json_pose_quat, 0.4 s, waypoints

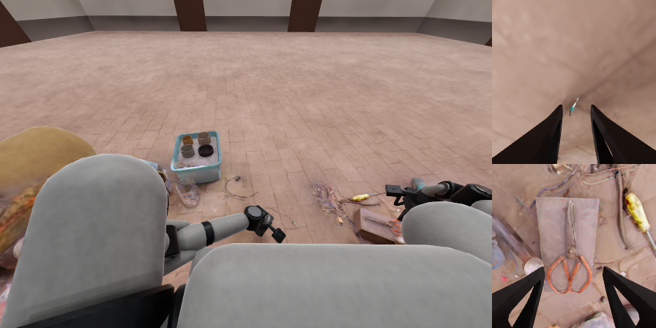R 377 -553 167, 5 9 -99, 92 -40 1, 69. L 358 -1 16, -1 2 -100, -75 66 1, 32. Base. Camera 65 61 751, 70 0 -71, 1 -100 0
{"right": {"position": [0.377, -0.553, 0.167], "rotation": [0.025, -0.834, -0.549, -0.046], "gripper": 0.069}, "left": {"position": [0.358, -0.001, 0.016], "rotation": [0.000, -0.414, 0.910, 0.008], "gripper": 0.032}, "base": [0.000, 0.000, 0.000]}

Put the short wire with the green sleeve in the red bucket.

{"right": {"rotation": [0.025, -0.833, -0.550, -0.046], "gripper": 0.070}, "left": {"position": [0.360, -0.004, 0.012], "rotation": [0.001, -0.414, 0.910, 0.005], "gripper": 0.000}}
